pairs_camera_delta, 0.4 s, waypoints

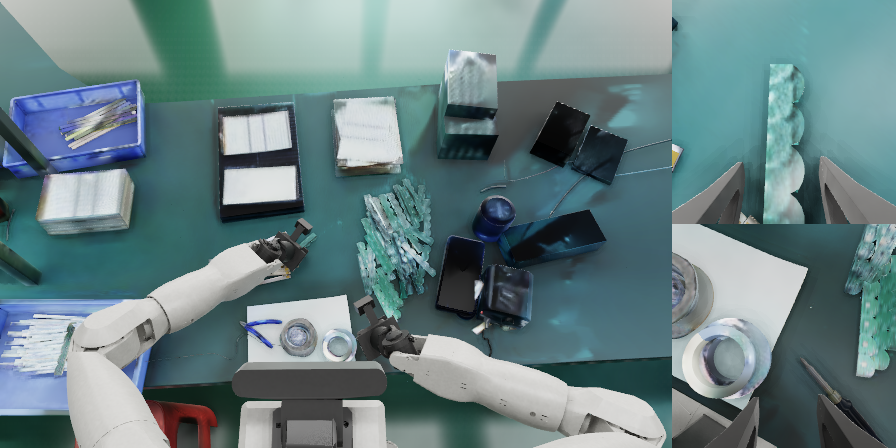R 82 269 1250, -27 2 96, 86 -45 25, 35. L -112 74 1496, 33 -4 94, 75 62 -24, 45. Camera 1368, 0 -47 -88

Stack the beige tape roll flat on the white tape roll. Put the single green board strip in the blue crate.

R: position x=+1 y=-3 z=-4 rotation rx=+0.0 ry=-0.6 rz=+0.2 grip=+1 | L: position x=+1 y=+0 z=+0 rotation rx=-0.2 ry=+0.1 rz=+0.0 grip=-29
